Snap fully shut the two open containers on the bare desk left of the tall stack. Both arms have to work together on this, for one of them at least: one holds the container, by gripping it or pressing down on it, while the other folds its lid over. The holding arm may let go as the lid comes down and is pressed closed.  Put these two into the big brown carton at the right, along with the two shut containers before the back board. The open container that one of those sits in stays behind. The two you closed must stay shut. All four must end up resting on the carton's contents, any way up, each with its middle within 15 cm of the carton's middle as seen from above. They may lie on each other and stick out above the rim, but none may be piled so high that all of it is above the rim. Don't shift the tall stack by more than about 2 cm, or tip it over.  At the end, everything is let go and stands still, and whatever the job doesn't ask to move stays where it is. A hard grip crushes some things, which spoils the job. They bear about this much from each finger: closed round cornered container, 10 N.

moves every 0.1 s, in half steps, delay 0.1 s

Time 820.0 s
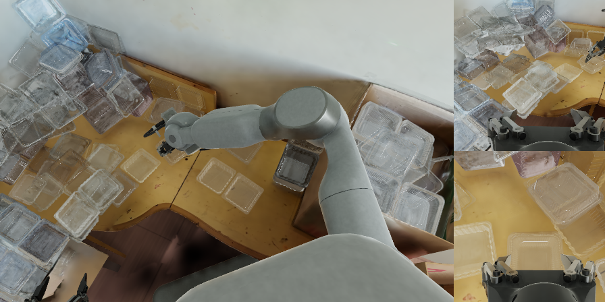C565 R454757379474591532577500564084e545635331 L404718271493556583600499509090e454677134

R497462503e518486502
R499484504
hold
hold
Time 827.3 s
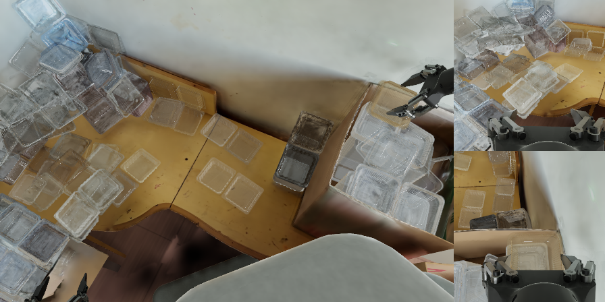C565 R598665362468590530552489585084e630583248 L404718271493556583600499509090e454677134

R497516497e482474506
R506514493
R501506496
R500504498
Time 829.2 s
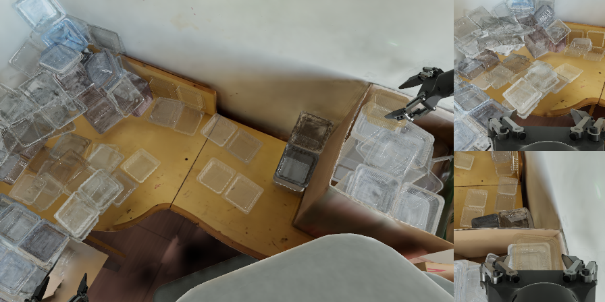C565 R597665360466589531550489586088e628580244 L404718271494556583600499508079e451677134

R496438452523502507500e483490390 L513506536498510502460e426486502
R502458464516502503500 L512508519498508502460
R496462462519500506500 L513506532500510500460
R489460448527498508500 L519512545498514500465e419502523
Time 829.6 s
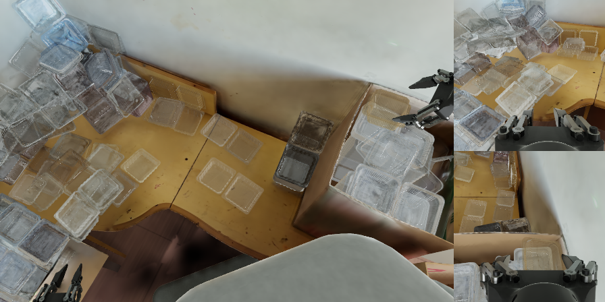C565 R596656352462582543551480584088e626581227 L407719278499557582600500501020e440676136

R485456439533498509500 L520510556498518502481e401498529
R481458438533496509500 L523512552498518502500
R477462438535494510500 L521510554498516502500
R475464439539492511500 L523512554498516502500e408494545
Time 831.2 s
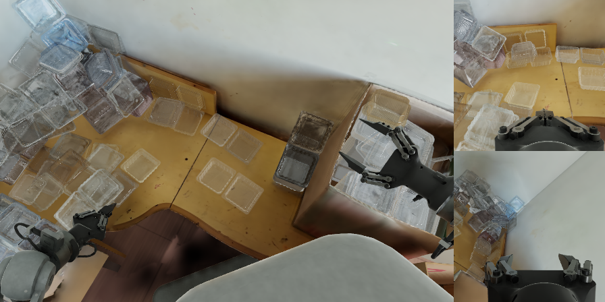C565 R558648331428516568533422553078e623636188 L425727319534562571590502456000e387674180

R426506531509488504495 L512506538500510500500
R427506533505488503495 L515506536498510500500e487504550
R429506535501490504495 L512506538498510502500e484498552
R430508538499494504495 L510508537500510502500
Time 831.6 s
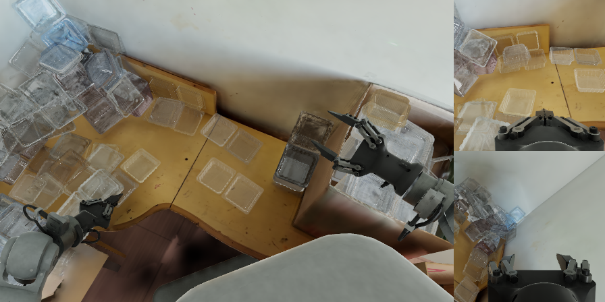C565 R545650338425512565532421552071e632642202 L428728327539562568586502449000e386677189

R432508538499494504495 L512508538500510500500
R430510538495496503495 L514508538498510500500
R435516543491500504495 L512506539498510502500e494502554
R434516539491500504495 L512506539500510502500e492496554
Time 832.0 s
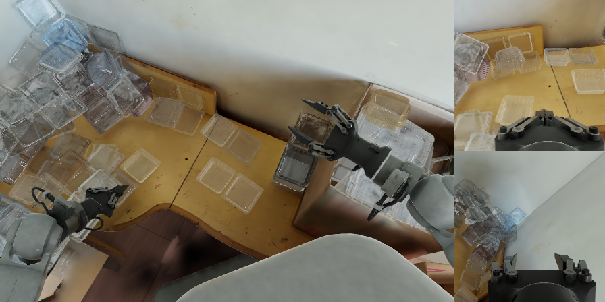C565 R534653348425512565535424554065e640643220 L431730334544563564582501443000e386679199

R435524535487502501495 L512508538500512502500
R437530533484504500495 L513508536498512500500
R436532531481504502495 L512506538498510500500
R438540523480506500495 L514510546500512502500
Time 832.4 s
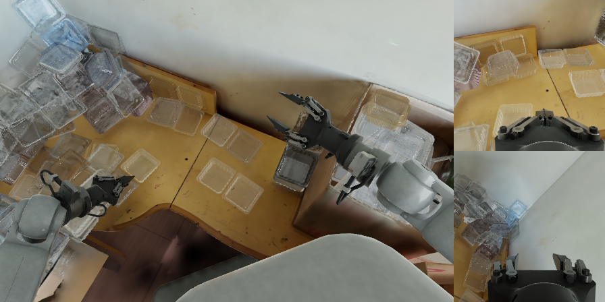C565 R523660356428519567539431561059e644641241 L434731341549564560577501436000e386680211

R442548520478508497495 L519512553500516502500
R443552510476508497500 L519516553498516502500e509494580
R446556504476508497500 L517518553498516502500e511492580
R451560497477508495500 L517524551498516502500
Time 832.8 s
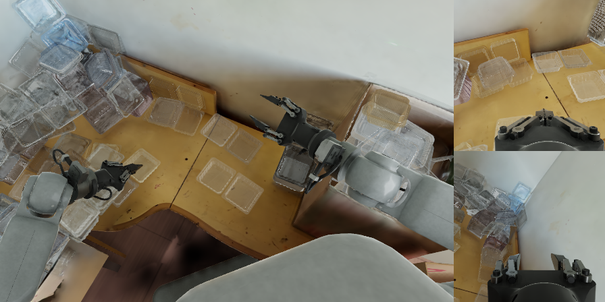C565 R515671361435532569544442568054e643637261 L439734351555565553568502427000e388680225

R456564494475508494500 L519526551496516501500
R459564491475508492500 L518530547496518501500
R465568490475508492500 L516532547498518502500
R468568487475506492500 L512534539498510502500
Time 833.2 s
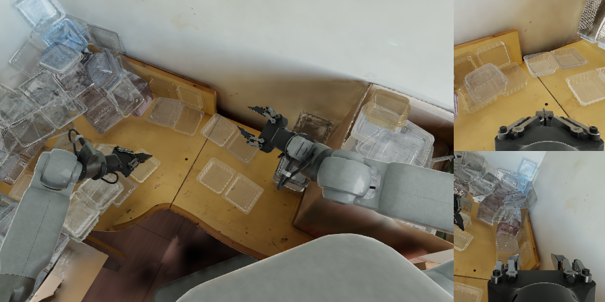C565 R509684360443548567548454574054e637633280 L444739361562566543557501418000e393680240

R474572486474506490500 L511532533
R477572485476506489500 L511530525500502502500
R477570485476506489500 L513530523
R479570483476506489500 L512526521
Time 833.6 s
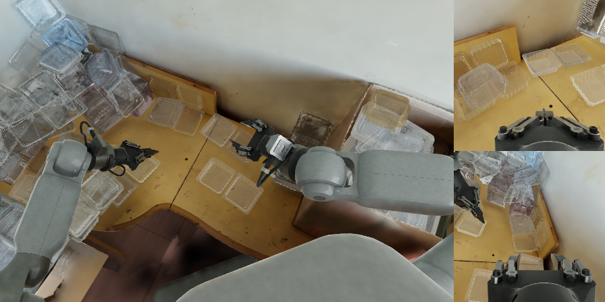C565 R505700357451564559550466579054e629629294 L447745366562566542555501417000e398680248

R483568484476506489500 L509524516
R485564484478506489500e448472558 L507520514
R487562485478504489500e447468556 L507520514
R491564484478504487500 L510520512
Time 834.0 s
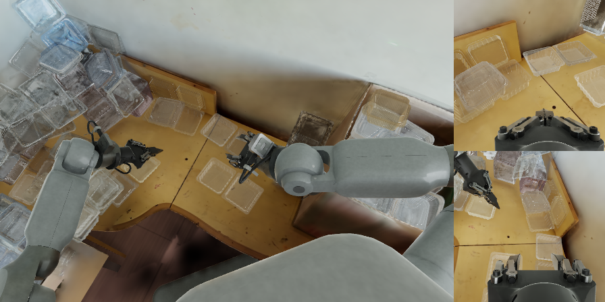C565 R503714353459577548552476582054e619626306 L450750369562566542555501417000e402681252

R493562486480504487500 L508522512
R496568483478502487500 L508522512
R500572480476504487500e437472543 L508524512
R500568480478504487500e433464543 L508522510
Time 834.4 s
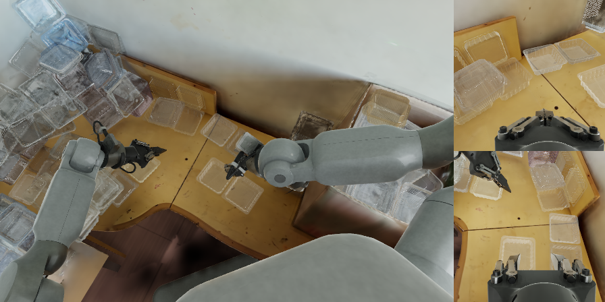C565 R503728349467588535554487583054e609623315 L451754371562566542555501417000e405682255

R505562485481502484500 L508522510
R507564485479502483500 L507524508
R508566481479502485500 L507524508
R515568481479502483500e425476533 L507524508
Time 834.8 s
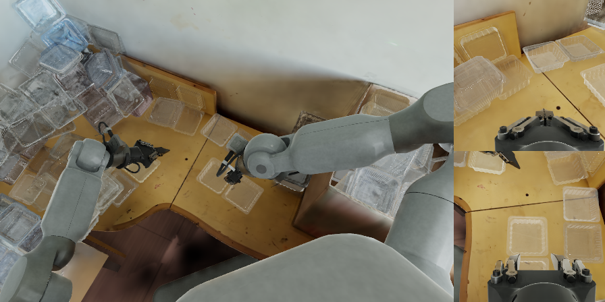C565 R504741346478595522555493583054e597619322 L453759373562566542555501417000e409683257

R519568478477502483500e417468533 L508526508
R521556490483500482500 L507524506
R513534497490500488500 L503514505
R514530491492500490500e450480512 L502512502
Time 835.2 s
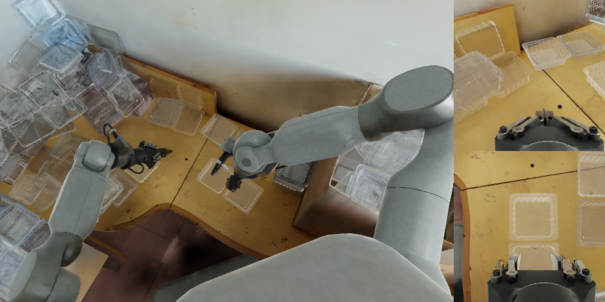C565 R508753341489599509556499583054e583616327 L455763374562567542555501417000e412684260

R519530490492500490500e444472512 L503512503
R521524498494500489500 L505512503
R515518499495500493500 L503510503
R511516496495500495500e454478504 L502508502
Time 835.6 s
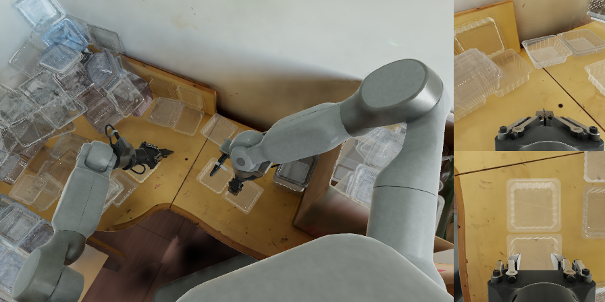C565 R510757340494600505556500583054e576614328 L455765375562567542555501417000e413684260

R511516494495500495500e446470504 L502506502
R511508505499498494500 L502504502
R507506504499500496500 L502502502
R506508499497500495500e461480500 L502504502
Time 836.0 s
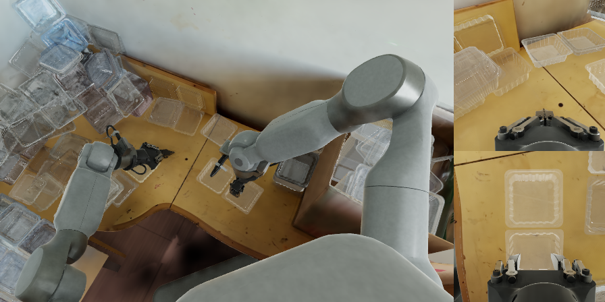C565 R512760340497600502556500583054e569611329 L455766375562567542555500417000e414684261

R507510497e451476499 L503504503
R509506504499498496500 L503504503
R507502504
R503500503e478488497
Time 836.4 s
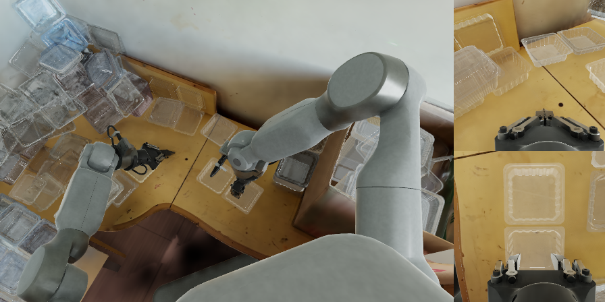C565 R513762339499600500556501583054e563609329 L456767375562567542555500417000e414684261

Re478488497
R501498504
hold
hold
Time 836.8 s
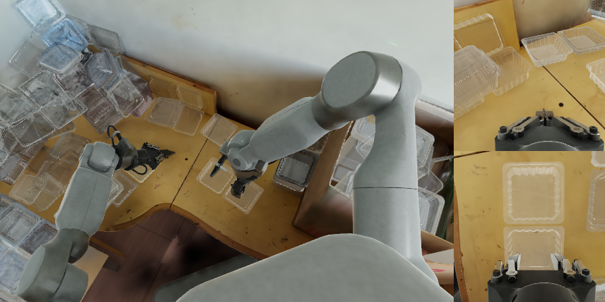C565 R513762339499600499556501583054e560608329 L456767375562567542555501417000e414684262

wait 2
R491518504
R480538508
R466538513502502502500e454524506
R456526521505500507500e458516503
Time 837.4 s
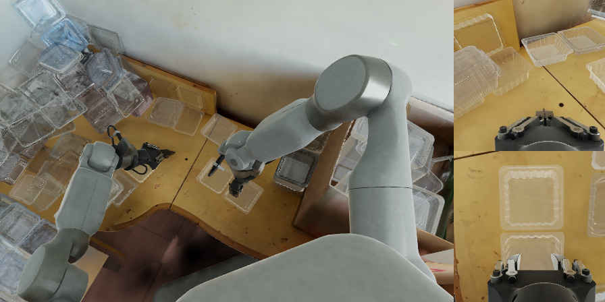C565 R510766341498600500557501582054e557611330 L456767375562567542555501417000e415684262

R454512531508498510500
R457506529508500510500
R452502530508500512500
R450502532508498512500
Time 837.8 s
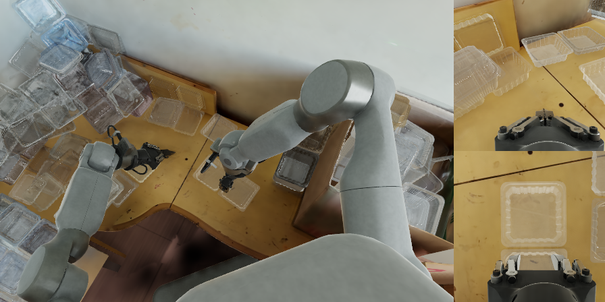C565 R500768348490599506557500582054e553613330 L456767375562567542555501417000e415684262

R450502532508500512500
R448502530509500514500
R450502530509498514500
R453504528508498512500
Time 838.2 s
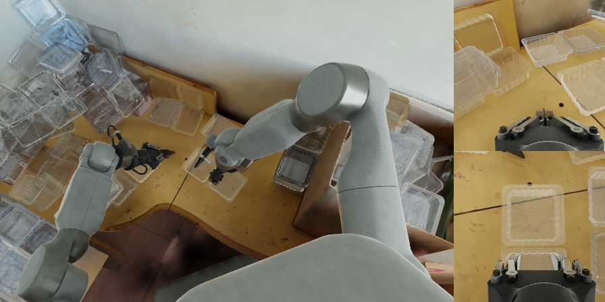C565 R491767355481597513556500583054e553616331 L456767375562567542555501417000e415684262

R491502502503500507500
R526502473e536502502
R542502468e543498501
R532502474
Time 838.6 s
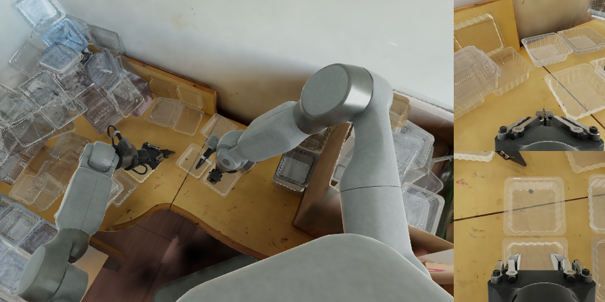C565 R493768354478597514556500583054e556617331 L456767375562567542555501417000e415684262

R527500479
R527502481
R521502486
R517502487
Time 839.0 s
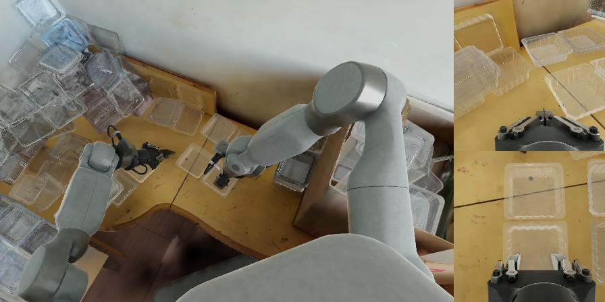C565 R497768351478596514556501583054e560616331 L456767375562567542555501417000e415684262

R515502489
R510502492
R508506493
R507510495
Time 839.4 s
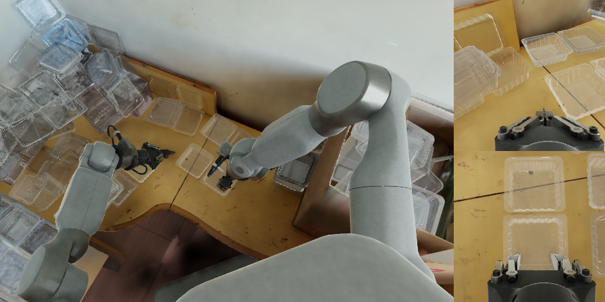C565 R498768350478596514556501583054e561616331 L456767375562567542555501417000e415684262

R506512493
R505512495
R502508498
R502506498
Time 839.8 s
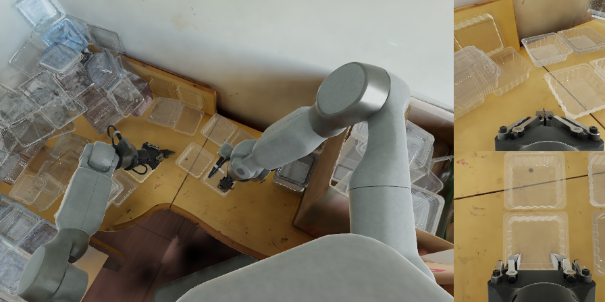C565 R499770349478596514557501582054e561617331 L456767375562567542555501417000e415684262

R503504497
R503504497
R501502496
R501502496
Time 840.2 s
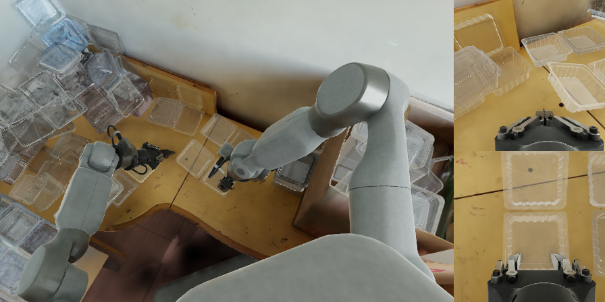C565 R499770349478596514556501583054e561617331 L456767375562567542555501417000e414685261

R501502496
hold
R500502498 L520502492
R500504498 L540506486
R501504496 L552506477
R501504496 L549504472
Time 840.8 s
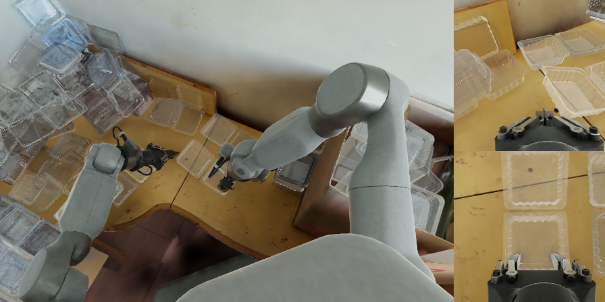C565 R499770349478596514556501583054e561617331 L462767373561567542556501417000e414686259

R501504496 L533476481
R501504496 L528452486
R501504496 L539438482
R501504496 L544434479
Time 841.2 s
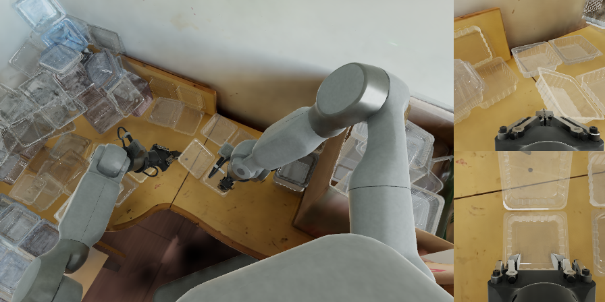C565 R499770349478596514556501583054e561617331 L466760371561567542556501417000e411687255

R501504496 L534452483
R501504496 L536462477
R501504496 L541460470
R501504496 L543462473
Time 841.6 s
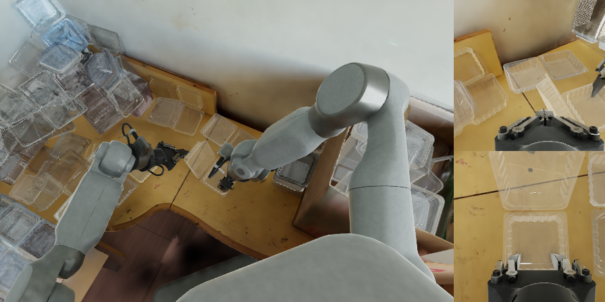C565 R499770349478596514556501583054e561617331 L474751367561567542556501417000e408688252

R501504496 L548474470
R501504496 L550486460
R501504496 L547490461
R501504496 L547498463
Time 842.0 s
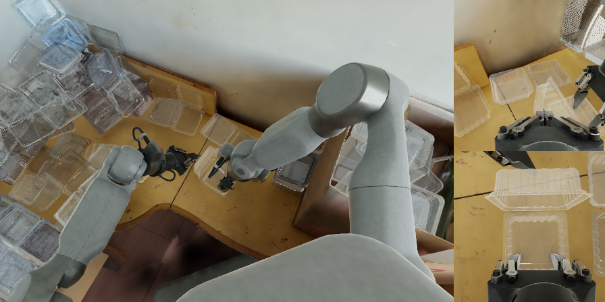C565 R499770349478596514556501583054e561617331 L484747361562567542555501417000e407690248

R501504496 L549506462
R501504496 L547516461
R501504496 L540518468
R512476490 L529518478
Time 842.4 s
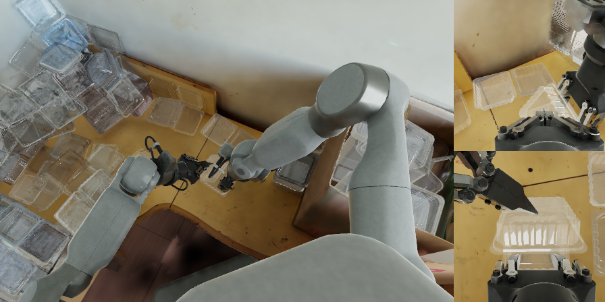C565 R499770349478596514556501583054e562616331 L492749355561567542556501417000e409693244

R522450482499500496500 L522518482
R519448490 L516514485
R523452489497500495500 L513514487
R542454475494500490500 L517518487e498498500
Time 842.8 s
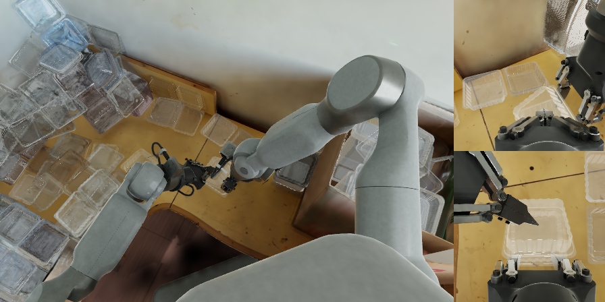C565 R504762345482598512556500583054e565609329 L495751353561567542556501417000e410695243

R538452476495500493500 L518520485e498498500
R533454479493500492535 L509522488
R531454482492502490535 L506524493
R513458495497502493525 L506528489
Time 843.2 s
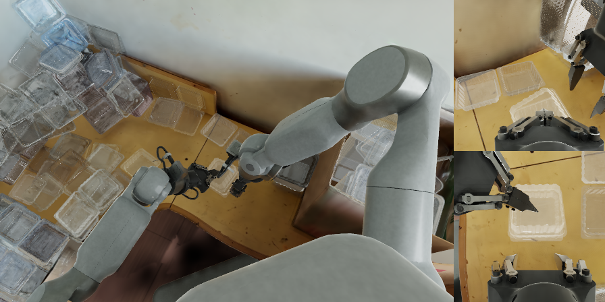C565 R512754339489599506557501582082e569602326 L497755351562566542555501417000e410695243

R499464504502500498508 L506522491
R493472505 L501516494
R490478506 L501514496
R488482510502500502500e485478493 L501490496e489488506
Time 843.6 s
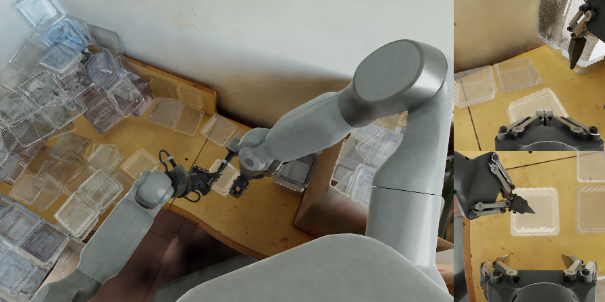C565 R512749340490599507557500582088e569597325 L498758350562566542555501417000e410695243

R483482513503500505500e481476492 L501468496e482482506
R484490517505498503500 L473456512
R482498515503498505500 L452458522
R483504513503500505500 L441462528
